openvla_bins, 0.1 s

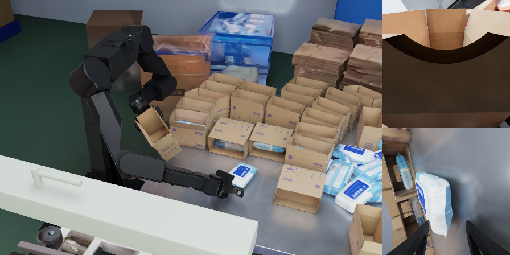R 156 230 1818, 47 8 88, -31 95 9, 49. L -158 6 1942, 53 71 -47, -82 57 -7, 88. Camera 1253, 0 -83 -56

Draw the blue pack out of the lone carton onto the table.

121 122 114 118 125 120 106 130 137 123 121 123 130 210
